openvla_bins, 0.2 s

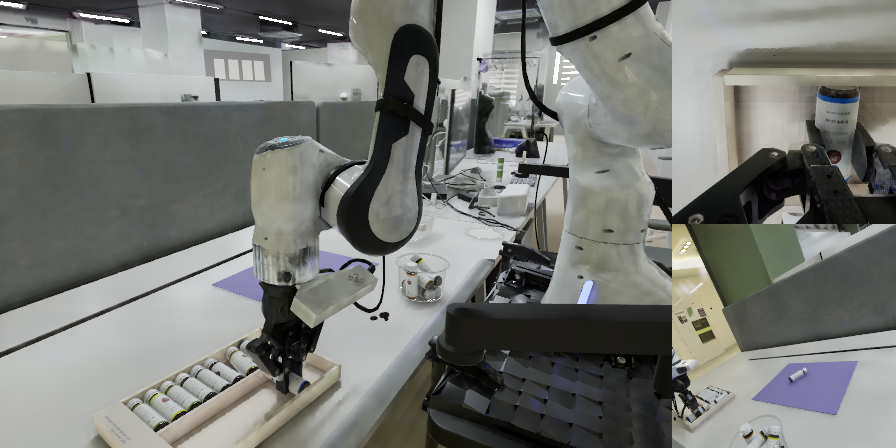R -68 228 624, -1 96 28, -63 22 -75, 23. Camera 417, 0 -96 -28

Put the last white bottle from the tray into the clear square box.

129 97 120 128 128 128 0
